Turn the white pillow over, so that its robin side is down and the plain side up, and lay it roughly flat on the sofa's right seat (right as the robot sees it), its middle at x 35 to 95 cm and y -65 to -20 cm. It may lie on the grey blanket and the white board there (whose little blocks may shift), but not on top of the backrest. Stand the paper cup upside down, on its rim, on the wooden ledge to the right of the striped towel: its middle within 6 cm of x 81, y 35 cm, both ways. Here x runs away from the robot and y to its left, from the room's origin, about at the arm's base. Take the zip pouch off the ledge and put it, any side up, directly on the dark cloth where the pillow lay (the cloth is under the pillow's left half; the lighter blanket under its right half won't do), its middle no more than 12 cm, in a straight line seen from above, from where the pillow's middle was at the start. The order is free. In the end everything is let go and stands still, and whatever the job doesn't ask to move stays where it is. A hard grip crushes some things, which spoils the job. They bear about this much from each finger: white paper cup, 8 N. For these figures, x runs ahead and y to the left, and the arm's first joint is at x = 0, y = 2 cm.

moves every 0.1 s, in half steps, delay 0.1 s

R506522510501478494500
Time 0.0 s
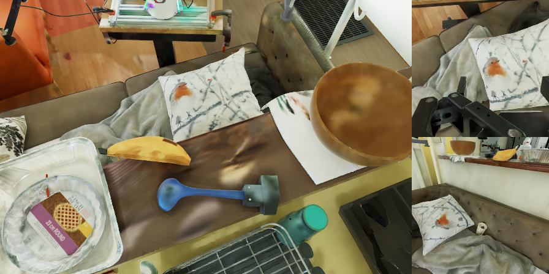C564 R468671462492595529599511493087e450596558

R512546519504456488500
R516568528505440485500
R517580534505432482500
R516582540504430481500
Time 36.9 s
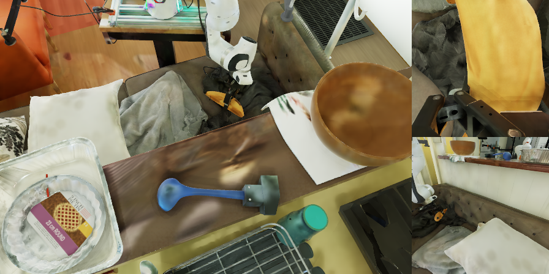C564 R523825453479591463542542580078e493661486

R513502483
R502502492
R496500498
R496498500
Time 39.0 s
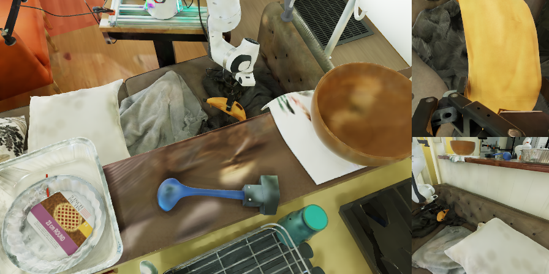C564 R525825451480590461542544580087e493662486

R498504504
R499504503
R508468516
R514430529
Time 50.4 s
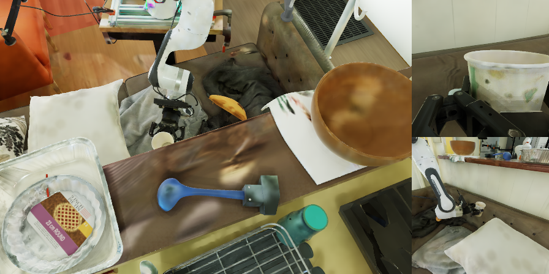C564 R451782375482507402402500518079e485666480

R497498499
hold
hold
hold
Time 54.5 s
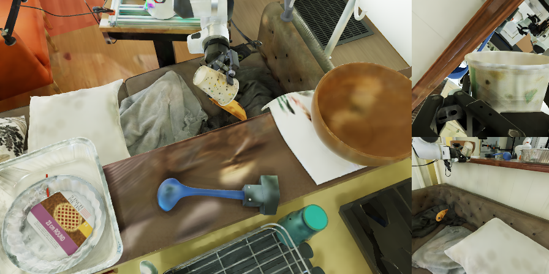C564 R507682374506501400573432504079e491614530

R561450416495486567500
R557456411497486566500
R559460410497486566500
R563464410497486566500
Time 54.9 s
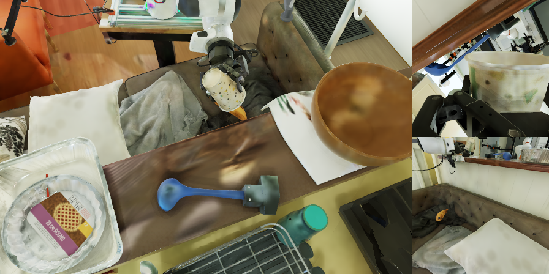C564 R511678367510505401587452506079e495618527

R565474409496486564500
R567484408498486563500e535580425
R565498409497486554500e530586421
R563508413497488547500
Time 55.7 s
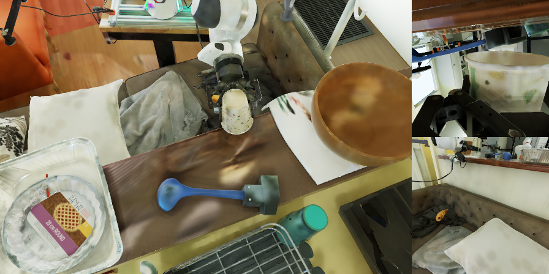C564 R518677347512511401599492511079e502634511

R548514460495492518500
R544510465495492518500
R543510468495492515500
R542510469495492515500
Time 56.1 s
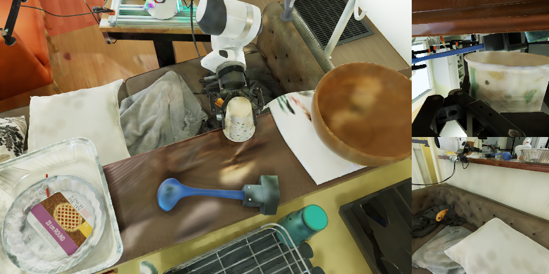C564 R519679343512511401599496512079e503639507

R542510469496492512500
R540510474496492512500
R539508480496492509500
R537506484496494509500
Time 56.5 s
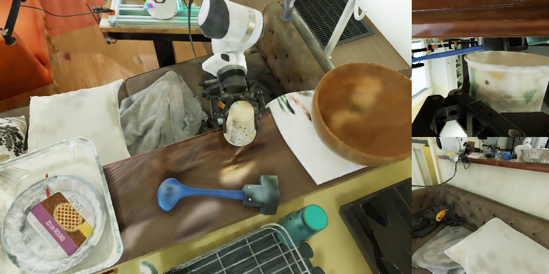C564 R519680341512511401599499512079e503641505

R536506486498494508500
R537504488497494507500
R536504489497494507500
R531504490497494507500
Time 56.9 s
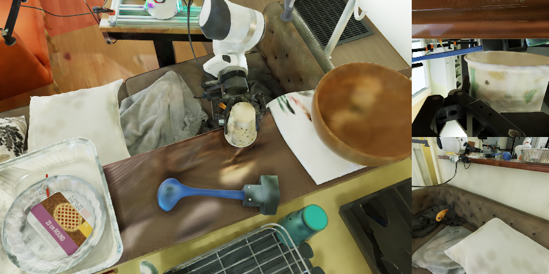C564 R521680340513511401599500513079e503643504

R522504493498496504500
R511502495
R503500498
hold
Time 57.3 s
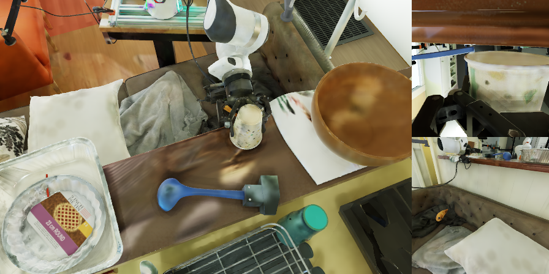C564 R524681339514510402599503515079e503645503

R498496501
R497496502
R498498504
R498498504
R498498504
R498498504
R498498504
R498498504
R498504504
R498510504
R499514506
R499514506
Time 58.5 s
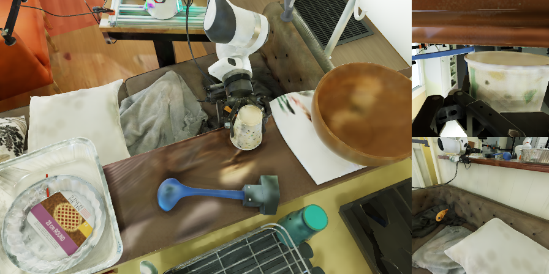C564 R524681339514510402599502515079e503645503

R500512504
R500510504
R502508503
R502508503
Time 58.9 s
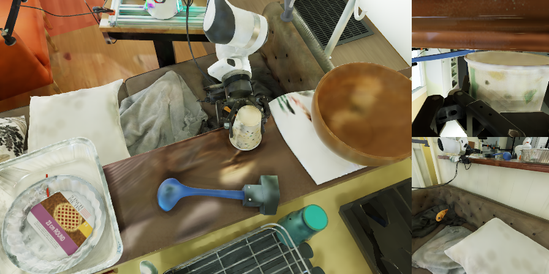C564 R524682339514510401599502514079e503645503

R502506503
R502506503
R502504503
hold
hold
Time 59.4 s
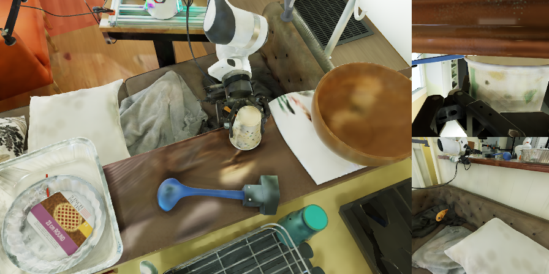C564 R524683340514511402599502514079e504645504

R501496497
R499496498
R499496498
hold
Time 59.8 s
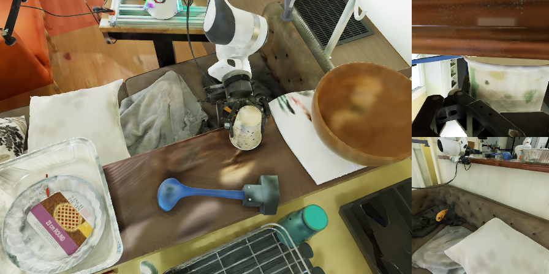C564 R524683340514510402599502515079e504645504

hold
R499498498500500500508
R499498498500500500508
R499498498501500502506
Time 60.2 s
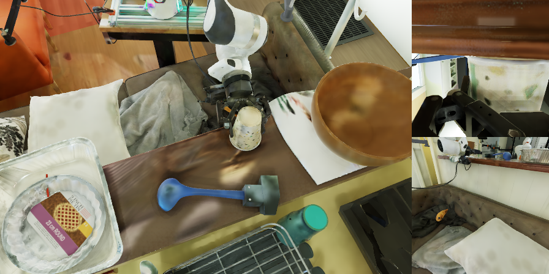C564 R524683340514510402599502515084e504645504

hold
hold
hold
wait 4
R498490523
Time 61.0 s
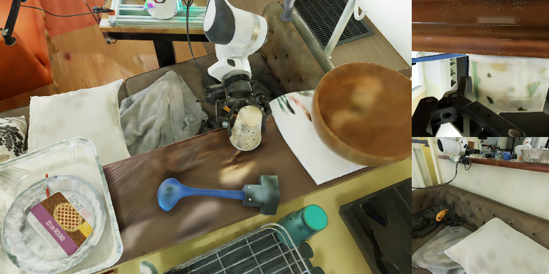C564 R524682340514510402599503515087e504645504

R494480546502502499500
R489466576501508497500
R486456601501514497500e549466606
R481450623502522496500e563484628
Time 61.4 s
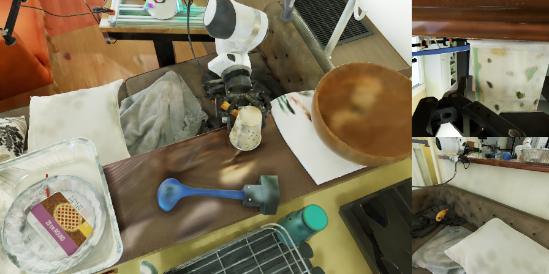C564 R523679343513510401599504513087e506643508

R479446634501526494500
R481460600498520494500
R487476561495512496500
R487492525493508497500
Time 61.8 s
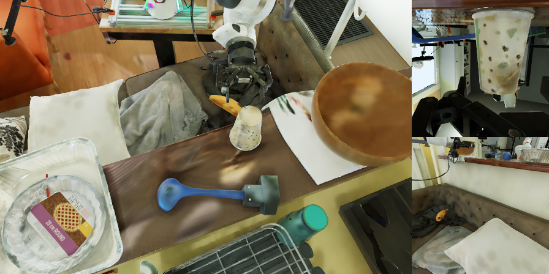C564 R523671361503512401600504504087e513640524

R482500505495506496500
R486498500495506496500
R493494500494504494500
R500492500495502496500
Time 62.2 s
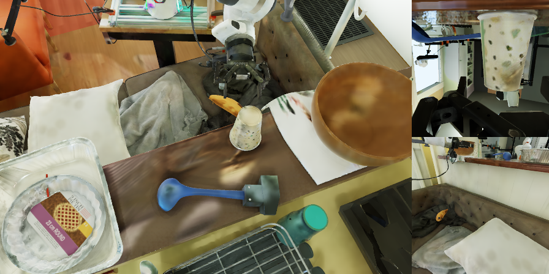C564 R520672361501511401600504501087e514642526

R504496502
R508496505
R508496505
R505498504
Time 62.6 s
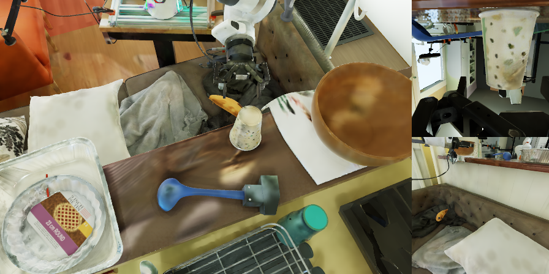C564 R521671362500510400600503501087e515643526

hold
hold
hold
hold
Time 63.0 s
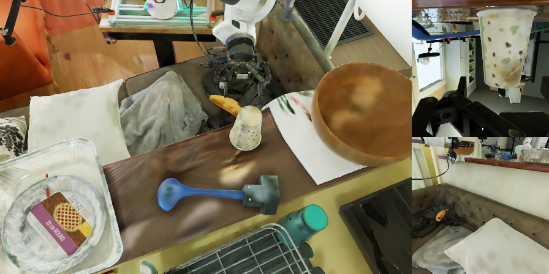C564 R521671362500510400600503501087e515644527

hold
hold
hold
hold
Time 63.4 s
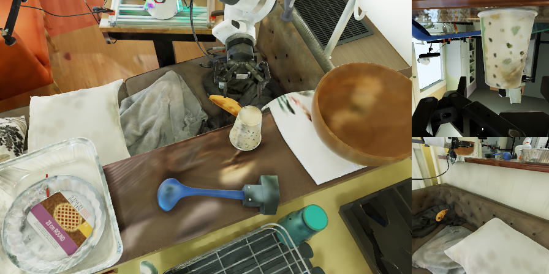C564 R520671362500510400600503501087e515644527

hold
hold
hold
hold
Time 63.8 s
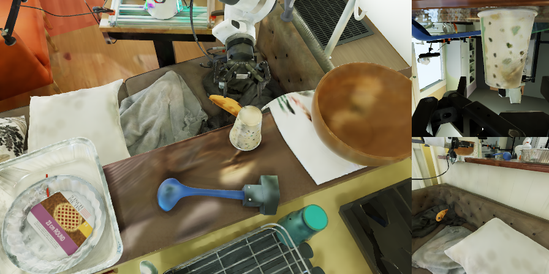C564 R520671362500510400600503501087e515644527

hold
hold
hold
hold
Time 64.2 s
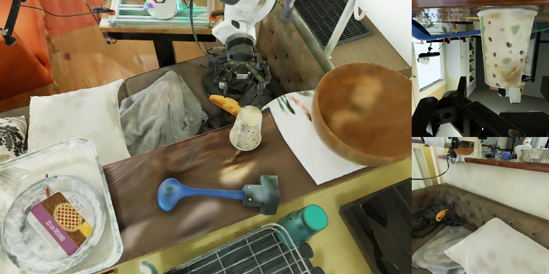C564 R521671362500509400600503501087e515644527

done
